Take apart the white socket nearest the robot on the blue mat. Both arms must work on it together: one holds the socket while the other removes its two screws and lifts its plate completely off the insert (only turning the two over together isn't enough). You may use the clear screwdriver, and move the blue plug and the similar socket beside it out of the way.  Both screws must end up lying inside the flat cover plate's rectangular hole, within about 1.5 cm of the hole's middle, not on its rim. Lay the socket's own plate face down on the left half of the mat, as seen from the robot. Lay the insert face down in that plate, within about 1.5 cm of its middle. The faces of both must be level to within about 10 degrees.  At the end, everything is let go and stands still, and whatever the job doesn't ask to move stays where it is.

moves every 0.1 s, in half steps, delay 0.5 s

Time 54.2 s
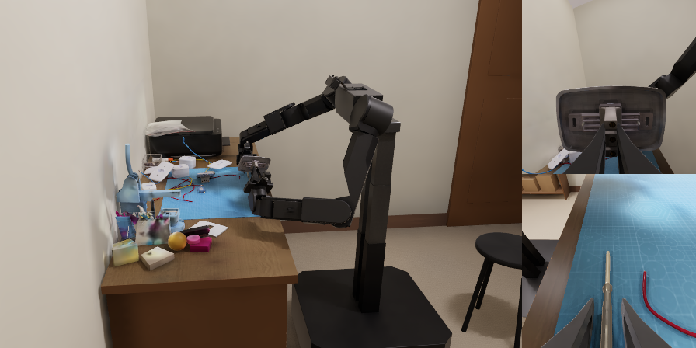C520 R486697792509547412401500490027e537624827 L496651687487441579593519530010e568667614

R505520492e483500486
R504518496
R503522494
R500500500500500500500
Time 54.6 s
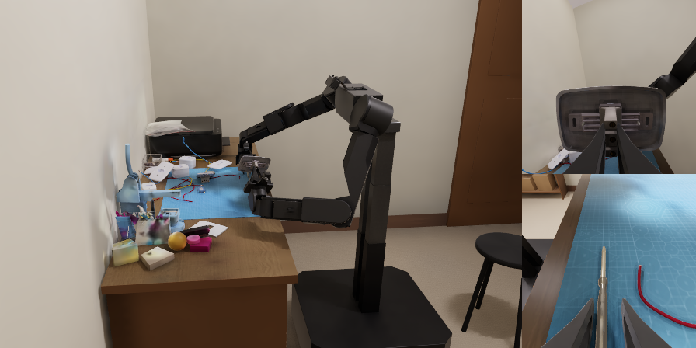C520 R485698793508547412400499491027e536624826 L496651687487441579593519530010e568667614

R500500500
hold
hold
hold
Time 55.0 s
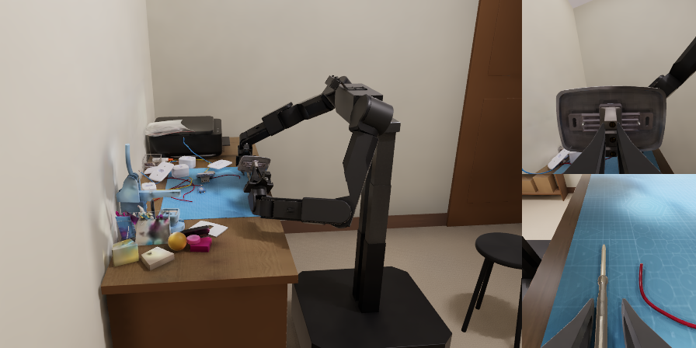C520 R485699793508546411400499491027e534624825 L496651687487441579593519530010e568667614

R508502501
R514502503
R514504503
R510502505
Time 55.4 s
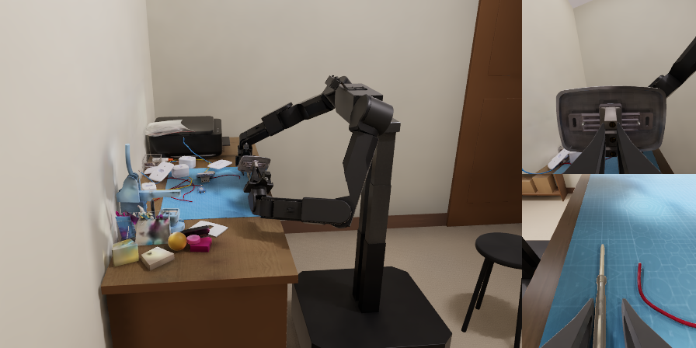C520 R485699793507546411400500491027e534624824 L496651687487441579593519530010e568667614

R510502505
R510504505498500498472
R510502505498500500472
R509506507500502498487
R511504507500502498492
R509506507500500498492
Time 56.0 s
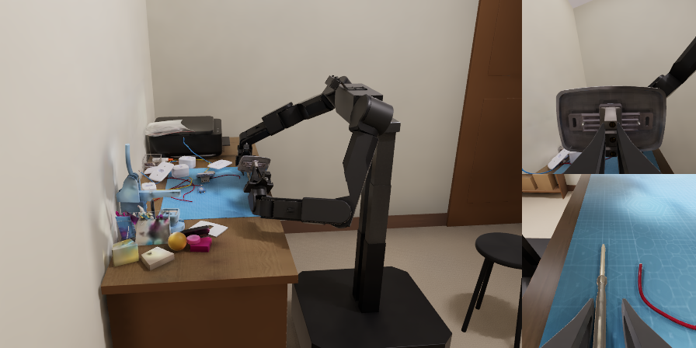C520 R485699793508547412400499490027e534624825 L496651687487441579593519530010e568667614

R510506505500500498492
R504504502
R504504502
R502504502
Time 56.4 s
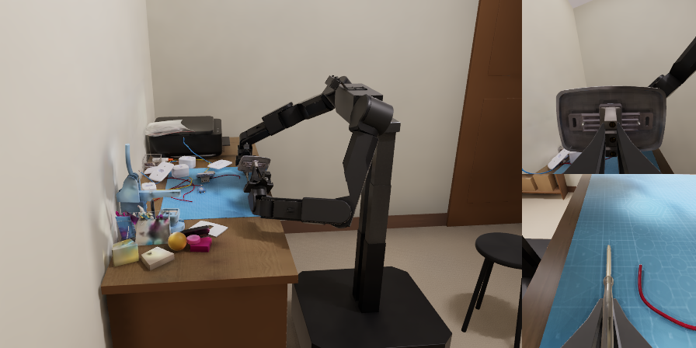C520 R485699793508546412400498490009e534624825 L496651687487441579593519530010e568667614

R502502502
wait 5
R502480500 L500498500501502492491
R502460500504498500492 L500498500501506486491
R495424491506496505492 L500498498506508482491
R483392472505494509492 L496500496504508476491
R467374426504490517492 L498502498505508474491
R458372395504488521492 L498502498505508474491
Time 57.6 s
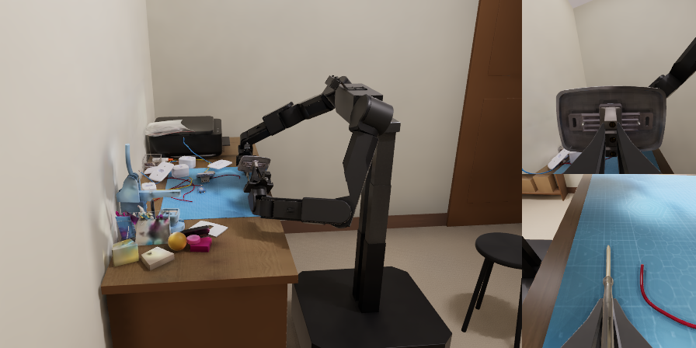C520 R486699793508546412400499491009e535623826 L496651687486441580594518530010e568667614

R464378378502484518492 L500506498505508474491
R466382378504484517492e477486488 L502508498505508474491
R463382374504486519492e460474480 L504510502503510474491
R466390374508484517492 L508512503503512474491
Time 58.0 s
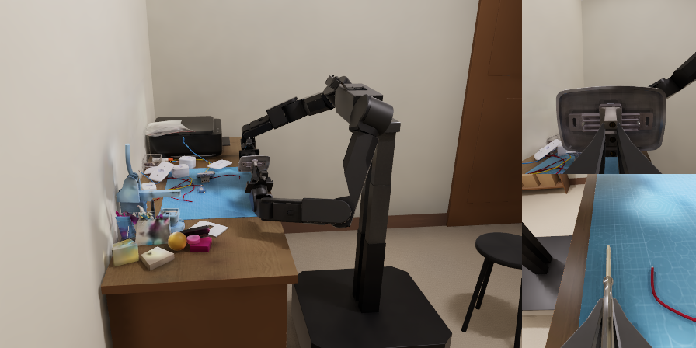C520 R490690793510554417400505491009e540618832 L496650687483441579597504524010e568666614

R476402379511484513492 L506512503502508484491
R478402381513484511492 L506512505498502496491
R480396379513482513492 L504508504
R484396376511482513492 L504502504
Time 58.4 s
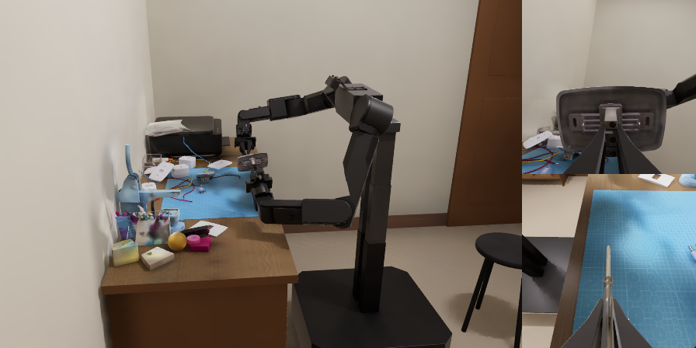C520 R485670775509560421401499488009e541613834 L494649686477441577597486518010e568666613

R489400374511484513492 L504500504
R490404376513484513492 L504502504
R502436384509484511492 L504502502
R511470393505488511492 L502500502
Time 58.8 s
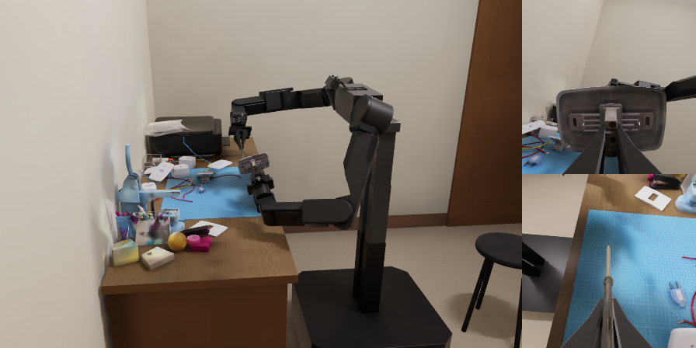C520 R480653755510568427402496482009e531602828 L495650686474443578596477514010e568664611

R523504410502490504492
R530516421500490502492
R522510446498492502492
R517498468498492502492
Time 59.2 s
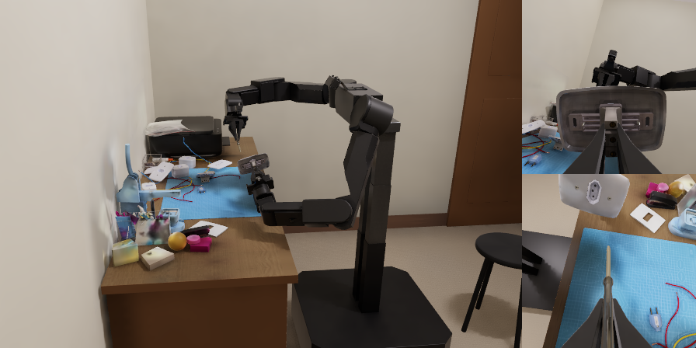C520 R476637734511574433403493477009e520590818 L495650686475443578596477514010e568664611

R504484482500496504492
R502482482500496504492
R502480482498494504492
R502480482497494506492
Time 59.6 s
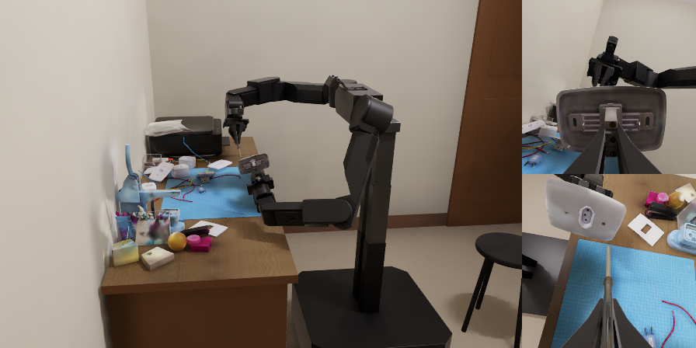C520 R478639720511575435404492475009e515589811 L495650686475443578596477514010e568664611

R502486484
R501488488
R499490494
R498492496
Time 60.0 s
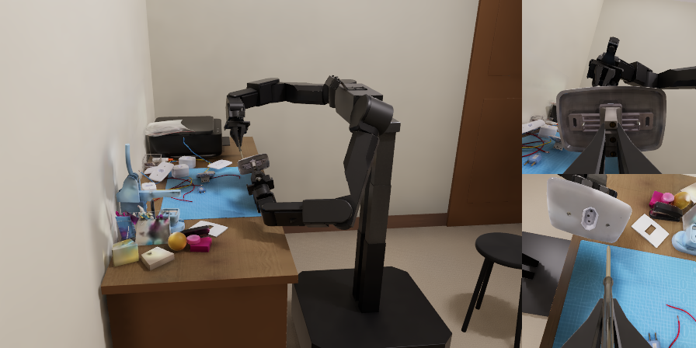C520 R479640719512575435404492474009e514590810 L495651686474443578596476514010e569664611

R498496498
hold
hold
R501500492
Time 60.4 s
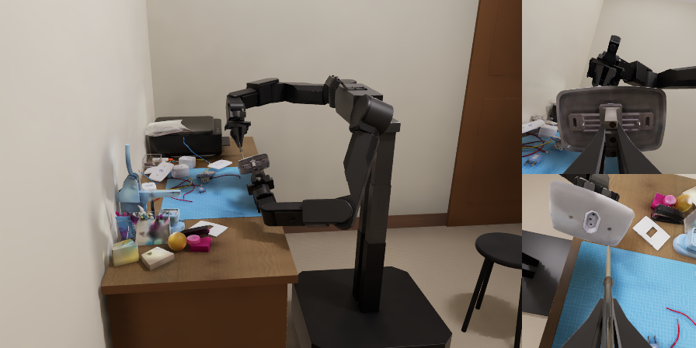C520 R480640718512575435404492472009e514590809 L495651686474443578596476514010e569664611

R502502484
R503504486500498500492
R505504486
R503506488498498498492
R505506486
R503510488
